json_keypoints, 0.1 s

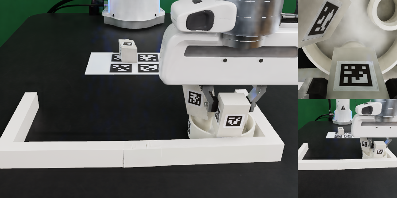R 637 87 75, 0 -1 -100, 7 100 -1, 35. Camera 1060 -76 312, -88 10 -47, 11 99 2
{"arm": {"points": [637.1, 88.2, 195.4, 635.1, 59.9, 75.7, 638.8, 114.4, 75.2]}}

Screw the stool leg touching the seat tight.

{"arm": {"points": [637.3, 88.8, 195.4, 633.7, 67.0, 75.4, 640.5, 110.5, 75.4]}}
